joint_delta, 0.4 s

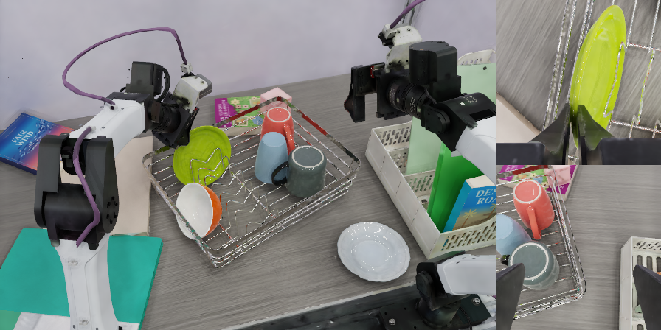R joints 7 56 59 -25 2 1, 323 -266 299, 92 9 -37, 10 -100 0, 92. L joints -20 112 91 -25 23 31, 465 85 145, 46 -58 -67, -84 -53 -11, 4. Camera -348 148 890, 67 -17 -72, -24 -97 0

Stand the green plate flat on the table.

L550434455598579412496
